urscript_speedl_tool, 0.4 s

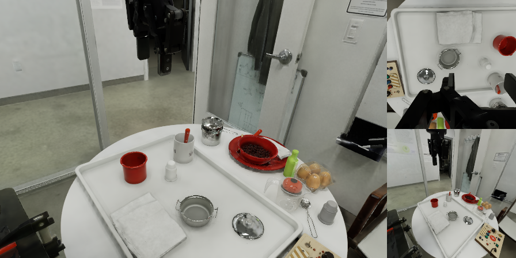R -61 115 420, -3 99 14, -62 -13 78, 67. Camera 606, 3 50 87, 100 -5 0

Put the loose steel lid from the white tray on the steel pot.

speedl(in_tool([-0.069, -0.045, 0.091, 0.05, 0.01, 0.00]), a=5)
rq_move(141)
